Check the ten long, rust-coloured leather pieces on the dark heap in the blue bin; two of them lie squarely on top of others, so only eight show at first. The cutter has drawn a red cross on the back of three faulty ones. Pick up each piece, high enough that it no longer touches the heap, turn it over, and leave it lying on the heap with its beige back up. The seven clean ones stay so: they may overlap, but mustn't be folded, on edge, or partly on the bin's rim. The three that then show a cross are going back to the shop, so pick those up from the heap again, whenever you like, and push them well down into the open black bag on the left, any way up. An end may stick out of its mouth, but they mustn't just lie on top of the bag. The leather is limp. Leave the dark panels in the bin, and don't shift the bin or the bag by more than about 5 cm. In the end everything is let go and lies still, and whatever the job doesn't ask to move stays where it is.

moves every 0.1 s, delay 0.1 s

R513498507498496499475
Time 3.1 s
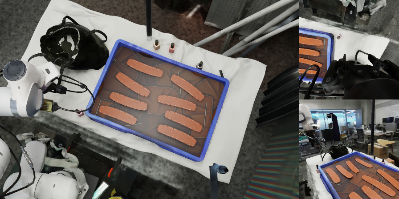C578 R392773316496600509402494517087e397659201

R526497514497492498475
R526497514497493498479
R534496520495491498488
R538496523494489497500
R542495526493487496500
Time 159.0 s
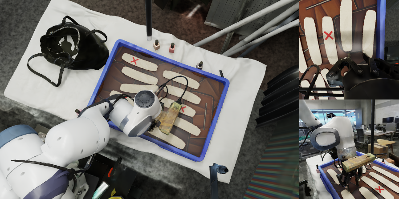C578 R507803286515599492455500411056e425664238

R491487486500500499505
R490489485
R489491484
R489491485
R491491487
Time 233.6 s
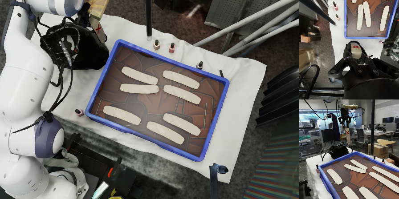C578 R437734378500600501465501406041e414671260

R450498506
R465499504
R465500505
R464500506
R459501508
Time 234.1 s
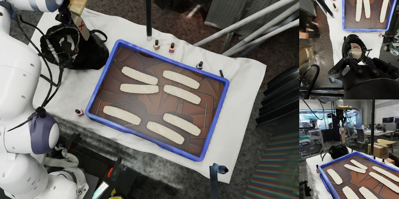C578 R421733380499600501465500406041e410671261

R467501506
R466503507
R465505507499502498490
R461506508499502498490
R464519508499502498490
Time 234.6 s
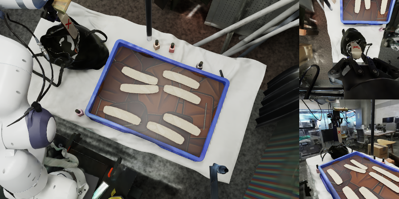C578 R408734383498600501465500406041e407672263

R470530507499502497490
R478539507500502497490
R488547506501502497490
R495551502501502496490
R500552499501502496490
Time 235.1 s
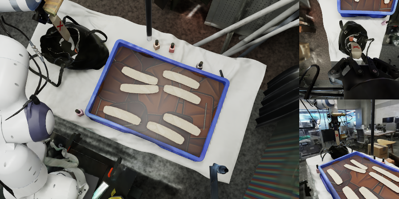C578 R396745386497600499464498407041e405675267

R501537496501502496490
R501537495501501497490
R502538495501501497490
R502544495501501497490
R503536495501501497490
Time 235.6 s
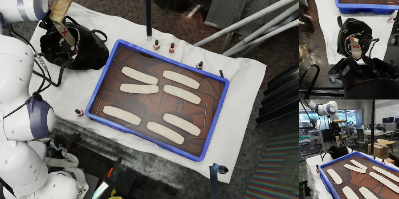C578 R395760386497600499464498407041e405677268

R504539495501501497490
R505541495501501497490
R506545495501502496490
R506536495501502496490
R508534494501501497490
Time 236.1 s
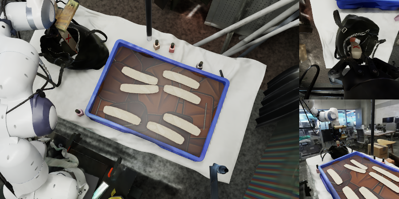C578 R395775386497600499464498407041e405678271

R510530493501501497490
R512528493501501497490
R512524493501500497490
R511521493501500497490
R510517493501500497490
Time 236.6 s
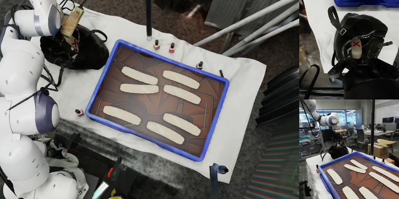C578 R397784385497600499463498407041e406680273

R509515494501499497490
R509513494501499497490
R509513494501499497490
R508510494501499497490
R508510494501499497490
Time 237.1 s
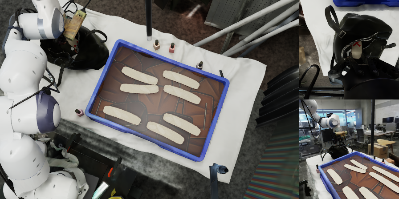C578 R399789384497600499462498408041e407681273

R508511494501499497490
R507510495501499497490
R506508495501498497490
R505506496501498497490
R505504496501498498490
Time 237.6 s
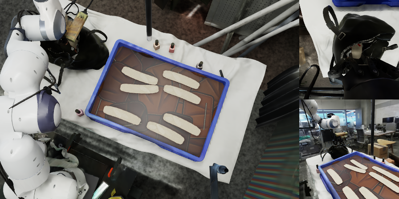C578 R400791384498600499462498408041e407681274

R505504496501498498490
R505504496501498498490
R504503496
R503501496
R502499497
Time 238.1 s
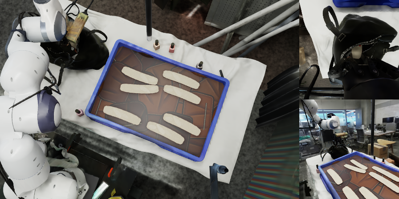C578 R401793384499600499463499407041e407681274

R501497497
R501497498
R501497498
R500497498
R500498498
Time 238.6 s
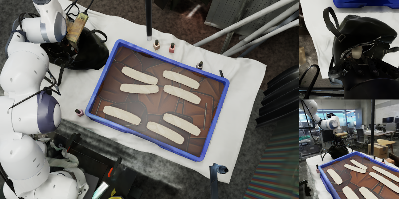C578 R402793383500600500464500407041e407681273

hold
hold
hold
R498501499
R498501499
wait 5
R498500500500501500514
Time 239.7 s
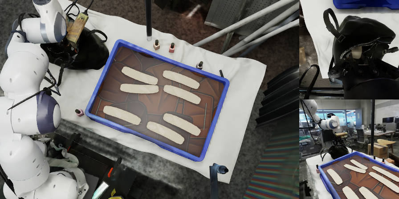C578 R402792383500600500463500407041e407681273

R498500500500501500513
R498500500500501500513
R499499501500501500505
hold
hold
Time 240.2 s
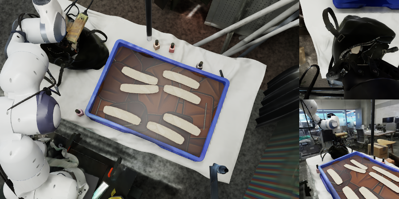C578 R402793383500600500464499407054e407681273

hold
hold
hold
hold
hold
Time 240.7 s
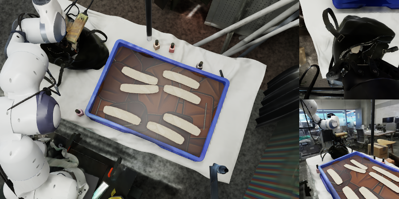C578 R401792383500600500463500407054e407680273

R500485501
R500470501
R500449500
R499434499
R498433499
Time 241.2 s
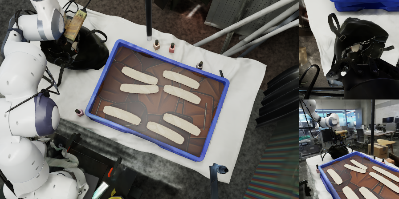C578 R402784383500600500463500407054e406678270

R498438499
R498452499
R498465499
R498478500499499502533
R498486501499499502533
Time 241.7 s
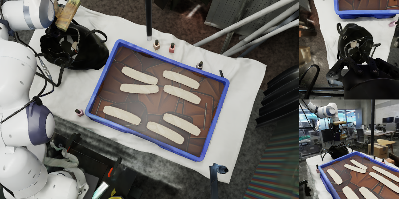C578 R402763383501600501462501407056e406674265

R498494501499499502530
R498498501498499502521
R498500501498499502512
R498500501
R498500502
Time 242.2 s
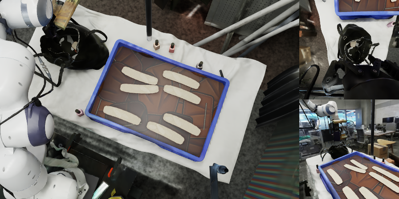C578 R402760383501600501462501407087e406673264

R498501502
R499501503
R500502503
R501503504
R501503503
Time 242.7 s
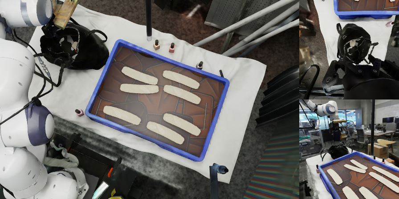C578 R401760382500600500462500407087e406673264

R501502502
hold
hold
hold
hold
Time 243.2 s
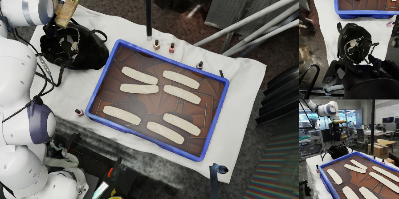C578 R401761383499600499463499407087e406674265

hold
hold
hold
hold
hold
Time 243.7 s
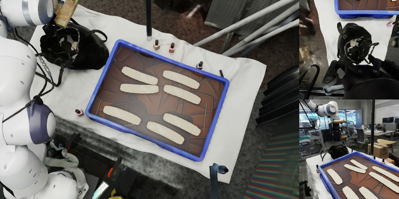C578 R401760383499600499463499407087e406674265

hold
hold
hold
hold
hold
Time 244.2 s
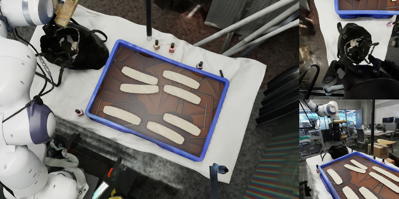C578 R401760383499600499463499407087e406674265

done
